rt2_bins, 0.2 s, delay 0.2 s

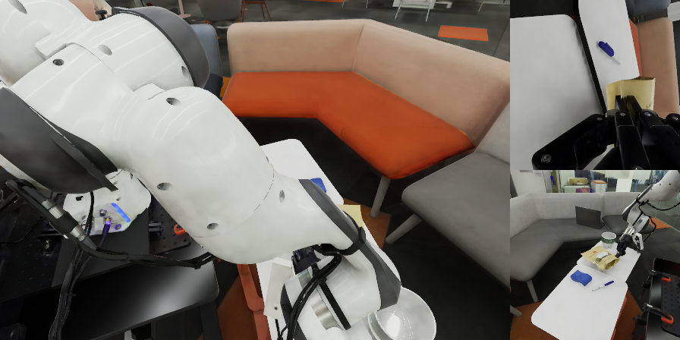R 407 -224 89, 14 91 -40, 29 35 89, 7. Camera 218 -551 699, 20 70 -69, 95 -32 -5

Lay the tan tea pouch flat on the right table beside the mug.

0 128 123 119 127 127 129 255
